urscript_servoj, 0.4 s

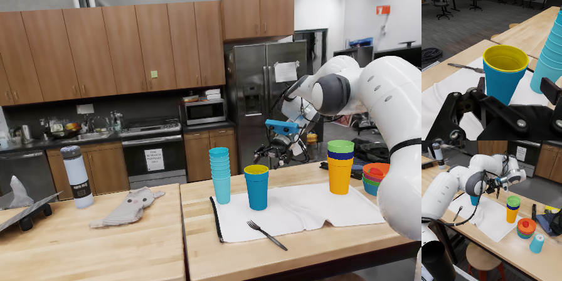R joints -14 49 -4 -69 48 67 38, 589 38 147, -45 81 -37, 86 50 5, 88. Camera -207 435 494, 94 -23 -25, -27 -96 -10
servoj([-0.2371, 0.8586, -0.0642, -1.2100, 0.8334, 1.1638, 0.6643])
rq_move(1)

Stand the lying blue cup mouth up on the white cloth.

servoj([-0.2553, 0.8656, -0.0482, -1.1965, 0.8492, 1.1341, 0.6919])
rq_move(0)
